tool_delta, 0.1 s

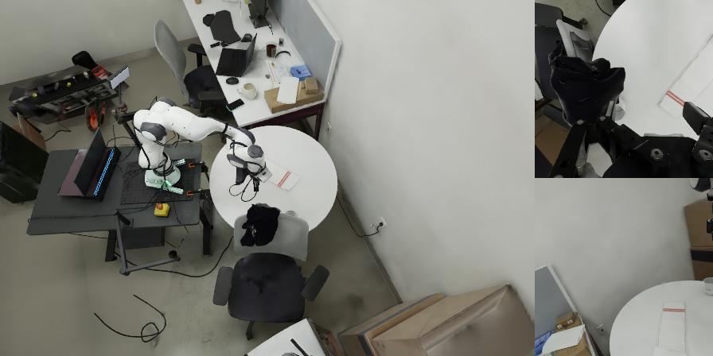R -58 1532 748, -1 100 2, -1 -2 100, 88. Camera 1971, 0 89 45, 100 0 0

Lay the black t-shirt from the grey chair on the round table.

R467463508501500498500
